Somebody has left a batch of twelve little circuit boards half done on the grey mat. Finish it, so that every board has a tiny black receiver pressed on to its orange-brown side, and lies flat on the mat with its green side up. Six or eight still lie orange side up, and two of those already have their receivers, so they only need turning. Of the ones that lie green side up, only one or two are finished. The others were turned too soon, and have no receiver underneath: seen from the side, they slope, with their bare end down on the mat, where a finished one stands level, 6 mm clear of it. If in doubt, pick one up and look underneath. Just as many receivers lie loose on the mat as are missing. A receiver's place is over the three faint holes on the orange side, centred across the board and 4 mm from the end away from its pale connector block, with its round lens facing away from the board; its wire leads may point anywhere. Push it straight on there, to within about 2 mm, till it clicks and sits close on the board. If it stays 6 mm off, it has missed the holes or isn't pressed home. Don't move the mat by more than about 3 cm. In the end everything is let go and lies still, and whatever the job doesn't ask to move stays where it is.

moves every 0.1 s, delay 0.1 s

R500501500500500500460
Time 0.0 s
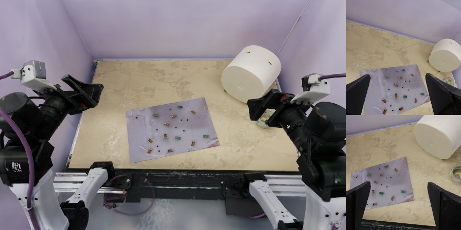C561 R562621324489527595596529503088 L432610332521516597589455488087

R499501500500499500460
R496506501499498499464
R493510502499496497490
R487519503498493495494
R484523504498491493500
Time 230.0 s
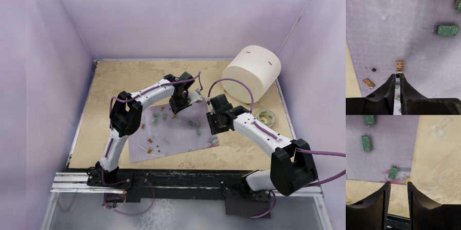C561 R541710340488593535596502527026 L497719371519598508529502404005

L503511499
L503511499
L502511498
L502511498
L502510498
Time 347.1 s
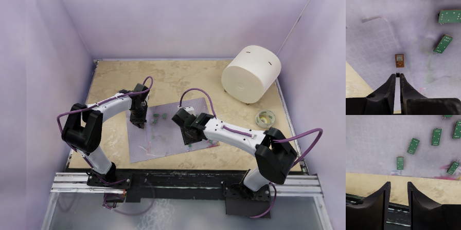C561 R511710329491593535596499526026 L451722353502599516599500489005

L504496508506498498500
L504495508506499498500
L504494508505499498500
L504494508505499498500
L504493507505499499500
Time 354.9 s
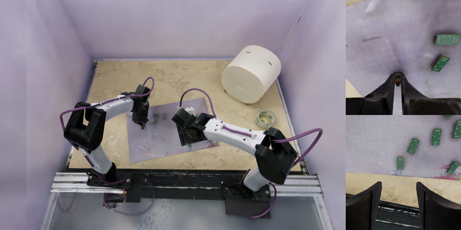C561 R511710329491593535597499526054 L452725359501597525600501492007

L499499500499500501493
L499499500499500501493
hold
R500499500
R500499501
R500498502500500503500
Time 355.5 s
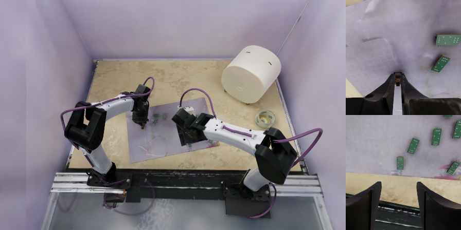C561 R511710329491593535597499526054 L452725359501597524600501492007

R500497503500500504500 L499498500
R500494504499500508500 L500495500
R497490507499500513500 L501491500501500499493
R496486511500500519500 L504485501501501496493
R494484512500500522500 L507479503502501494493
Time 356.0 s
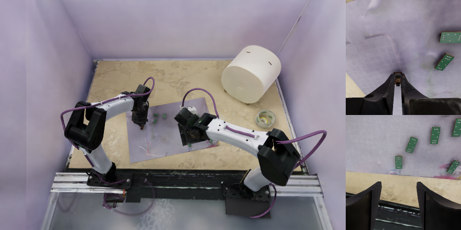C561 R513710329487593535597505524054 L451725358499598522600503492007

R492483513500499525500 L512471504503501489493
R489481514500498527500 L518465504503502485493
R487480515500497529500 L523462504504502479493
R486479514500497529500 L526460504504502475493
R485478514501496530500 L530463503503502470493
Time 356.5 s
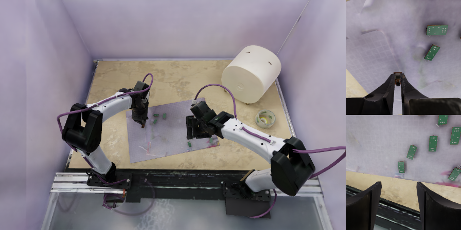C561 R515706334465587535594530518054 L455718358510597522599492491007

R485477514501496530500 L533464502503503468493
R485476515502496531500 L537465502503504465493
R485474515503496531500 L540464503504504464493
R484472515503496532500 L541464503504504462493
R484470515503497533500 L541465501504504462493
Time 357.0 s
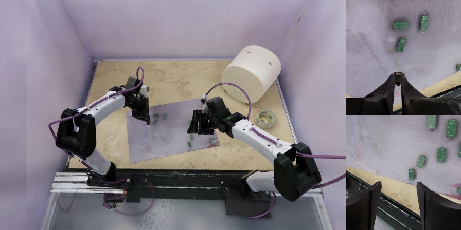C561 R515703338443574536582556515054 L463710358539590521592462489007

R485468515503497533500 L541466500503503461493
R486468515504497533500 L541464501504503461494
R486467515504497533500 L541461502504503461493
R487467515504496533500 L540458502505503460493
R488468515504496532500 L540455502505504460493
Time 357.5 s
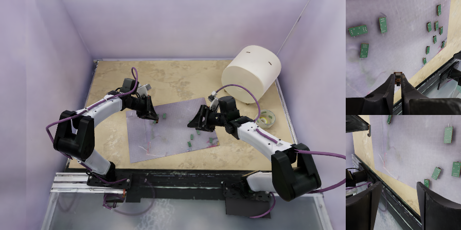C561 R513697343424552539560579512054 L475705358568571519573432491007

R489470515504496532500 L538454502506504460494
R491471513504496531500 L538452502506505460494
R492470513504496531500 L537452501507505460494
R493468513505497530500 L537453499506506461494
R494467513506497530500 L536456498506507462494
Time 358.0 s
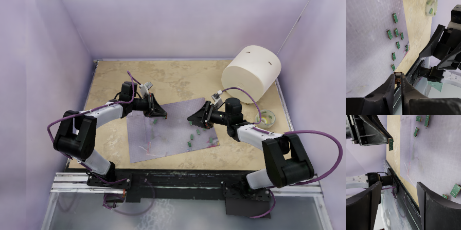C561 R512694349413527542533594508054 L486697360589541522543410492007

R494467510507497527500 L535458495506508464494
R495468508508497524500 L532458493507508467494
R495469505509497520500 L526458492508507471494
R495472503509497516500 L521459490509507475494
R493479500507496512500 L514465489508506481494
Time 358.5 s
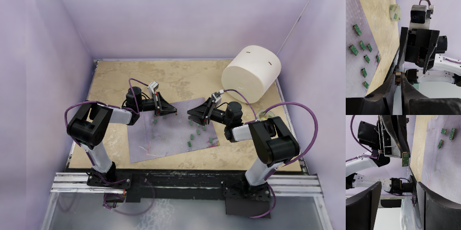C561 R510688354410504544508599508054 L498691361597511520513401493007

R491484498506496508500 L509471488507506485494
R490488499506497505500 L504477488506505490494
R488490499506497503500 L502482488506504493494
R488492501506498502500 L501486489505504495494
R488493503505499502500 L500488489505504496494
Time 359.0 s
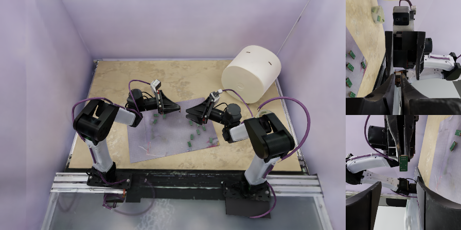C561 R507686353409498542503599510054 L500686361598502519504401490007

R491493505505499502500 L500490489505504496494
R491492506505499502500 L500490490504504496494
R491491507506500502500 L500492490504504497494
R492491506506500502500 L500494492503503498494
R492492506506499502500 L499497494502502499493
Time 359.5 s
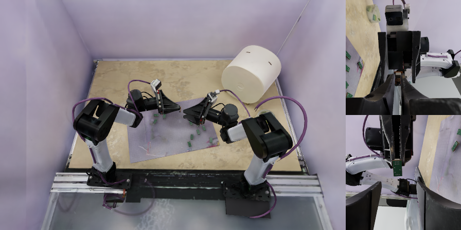C561 R504686353409498542502600509054 L500684359599498517500401487007

R492492506505499502500 L499498497
R493492506506499502500 L500498499
R493491505506499502500 L500498500
R494492505506499501500
R495492506506499501500
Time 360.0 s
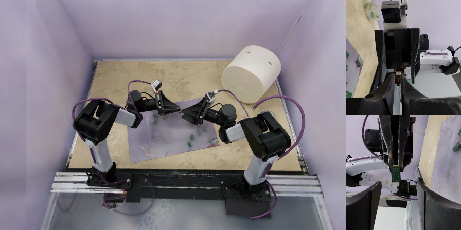C561 R503687353409498542502600509054 L500684358599498516500401486007

R496492506506499501500
R497493505505499501500
R497493505505499501500
R497493504505499501500
R497494503505499501500
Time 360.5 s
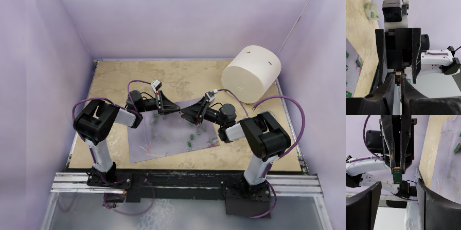C561 R502685354410497543502599511054 L500684358599498516500401486007

R498497501504499501500
R499498500503499500500
R500498499
R500497499
R500498499
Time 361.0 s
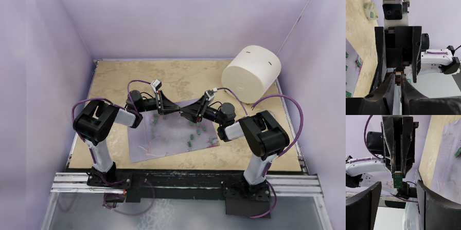C561 R502685355410496542502599513054 L500684358599497516500401486007

R500498499
R500498499
hold
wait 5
R500499500500500501460
R500499500500500501460
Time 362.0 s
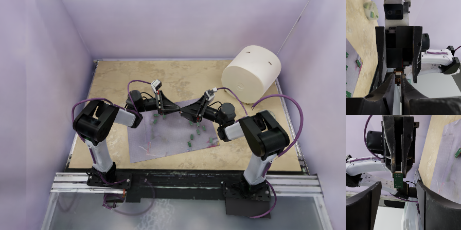C561 R502685355409496542502599514043 L500684358599498516500401487007

R500499500500500501460
R500499500500500500484
R500500500499500500489
R500500500499500500489
R500500500499500500489
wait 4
L500500501500500500521
L500500501500500500521
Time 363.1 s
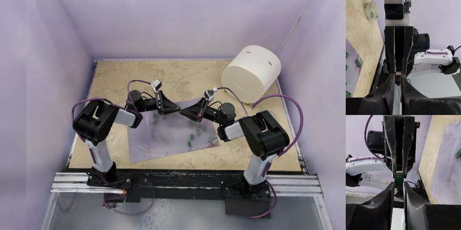C561 R502685355409495542502599514013 L500684358599498516500401486008

L500500501500500500519
hold
hold
hold
hold
R501500500 L499500501
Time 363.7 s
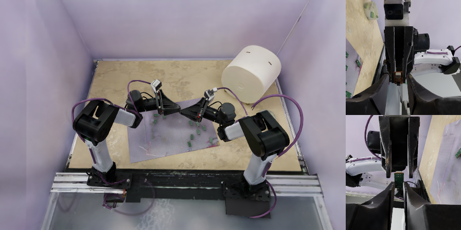C561 R502685355409495542501599514013 L500684358599498516500401486027

hold
R504500499 L497500501
R507501499501500499490 L494500502
R511503497501499497490 L491500502
R514506496500499494490 L488500502
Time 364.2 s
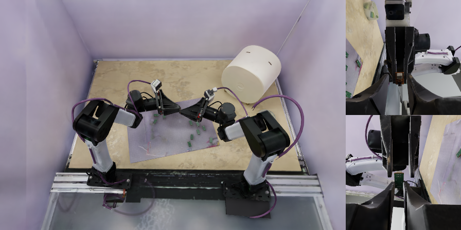C561 R502684354409495541501599514013 L500684358599498516500401486027

R518512494500500489490 L486500502
R520518492500500484490 L486500501
R519527487500499479490 L488500499
R519536485499499474490 L490500497
R517544483497499470490 L493500496
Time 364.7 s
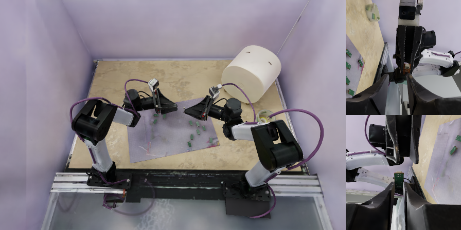C561 R507682352409506541515597520013 L497684360599498516500401486027

R516547482496498468490 L494499496
R516546484497499467490 L495498496
R516545486498499466490 L495498497
R516545485498499465490 L495498497
R517545483498499465490 L496498498
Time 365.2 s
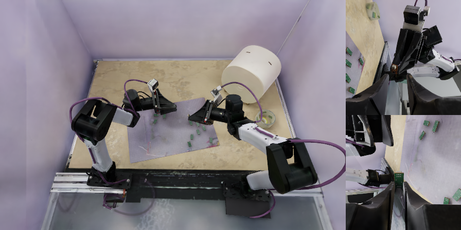C561 R512691347416536540546586520013 L496685359599498516500401487027

R517543483499499464490 L497497498
R519542483499499465490 L499497499
R520539485500499465490 L500498499
R521538486501499465490
R522537487501499465490
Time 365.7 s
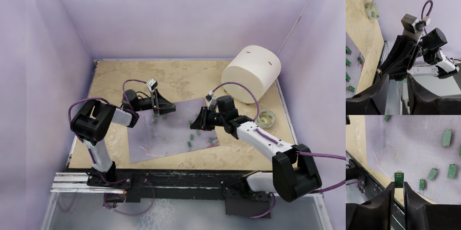C561 R514701341433564538574564521013 L495684359599497515500401486027

R521535487502499465490
R521533490502500466490
R521533491502500466490
R521535494501501467490
R520538495500501467490
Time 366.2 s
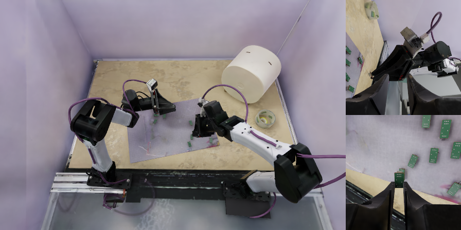C561 R517709335457582538590535526013 L495684359599497515499401486027

R520538497499501470490
R518534498499501473490
R517525500500502479490
R514521501500501482490
R513519500499501485490
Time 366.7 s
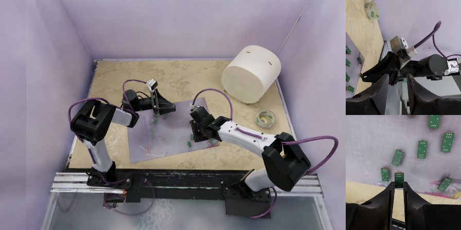C561 R519717334478590538596512527013 L495684359599497515499401486027

R512520500499501486490
R512521499498501487490
R511520498497501488490
R510518499497501490490
R509516499498501491490
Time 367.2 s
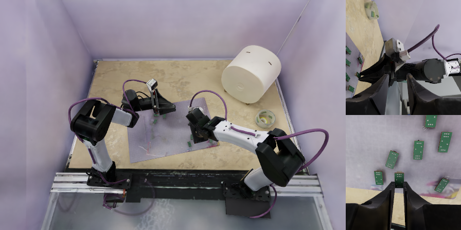C561 R520720334485592537596505527013 L495684359599497515499401486027

R509515499498501492490
R509514499498501493490
R508513499498501493490
R508512500498501494490
R508512500499501494490
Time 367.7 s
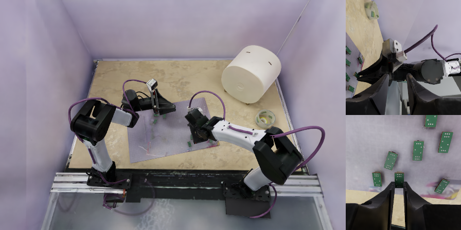C561 R520721334486592537596503527013 L495684359599497515499401486027

R508512500499501494490
R507510500499501495490
R505506500499501496490
R503502500
hold
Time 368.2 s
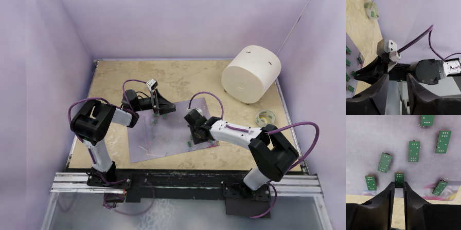C561 R521724334491593536597499526013 L495684359599497515499401486027

hold
hold
hold
hold
R500500499500499501515 L499500500
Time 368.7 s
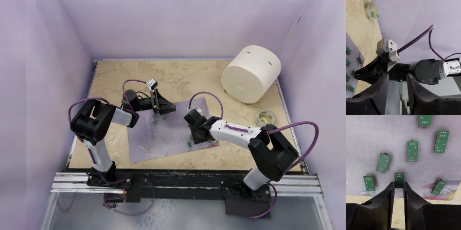C561 R522724334492593536597498526013 L495684359599497515499401486027

R500500499500499501515 L499499500
R499500499500499501513 L495496500
R499499499 L492492501
R500496499 L486486502500500500540
R500492499 L481480502501500500540
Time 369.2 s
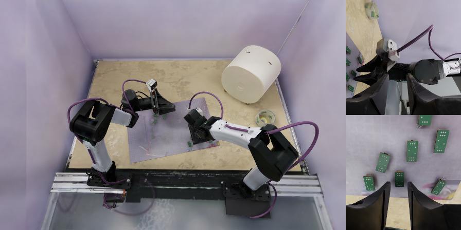C561 R522724334492593536597498526026 L494682359599497516500401486038

R502485499500501501500 L479479501500501500540
R505478499 L479480500499501500522
R512469500500504501500 L483484499498502500517
R518464500500507502500 L486488499497502501507
R530465499499511502500 L491493499497502501500
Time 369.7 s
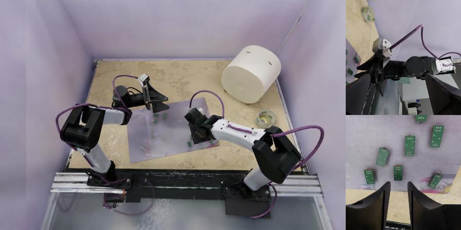C561 R524718334493593536597498524026 L486675360598496517499401484086

R539469496498513501500 L495495499498502501500
R534477494497511501500 L497497500
R536481492496512501540 L498498501
R534485492496512501540 L498497501
R535486492496512501540 L498496502
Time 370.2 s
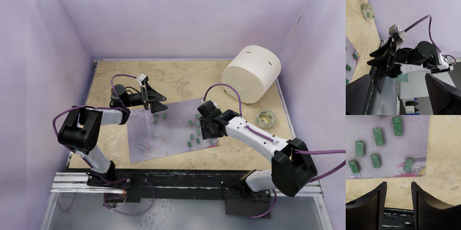C561 R537709334498593536600498510064 L485675359599498516500401487086

R530487492497511501523 L499496502
R525489492497509502518 L499495502
R520492492497507502508 L500495502
R517494494497506502500 L500496501
R512494494498504501500 L500498501
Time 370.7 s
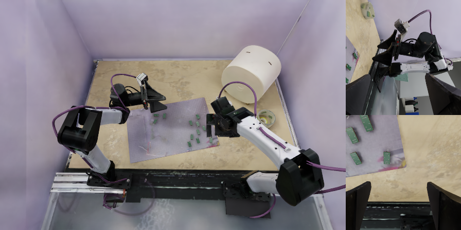C561 R547705333502594534600499497087 L485674360599498516500401486086

R510495495498503501500
R509494496499503501500
R510493497500503502500
R509493498500503502500
R507493498
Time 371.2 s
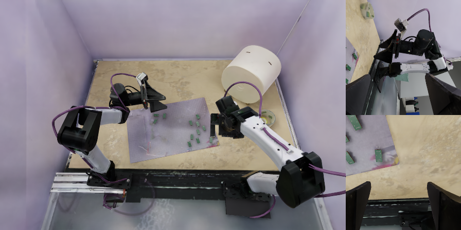C561 R550705332504595532600499492087 L485673360599498516500401486086

R505495497
R503496498
R501495498
R501496499
R501496499
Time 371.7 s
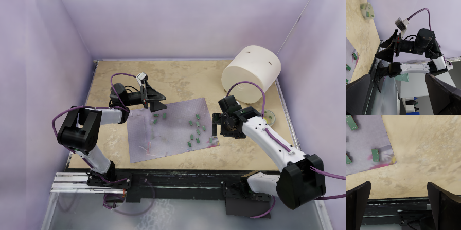C561 R552704331504595532600499492087 L485673360599498516500401486086

R501496499
R500496499
R500497499
hold
hold
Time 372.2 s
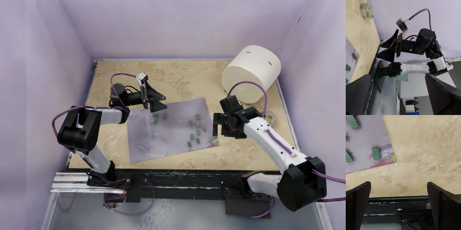C561 R552703331502595532600500492087 L485673360599498516500401486086

hold
hold
hold
hold
hold
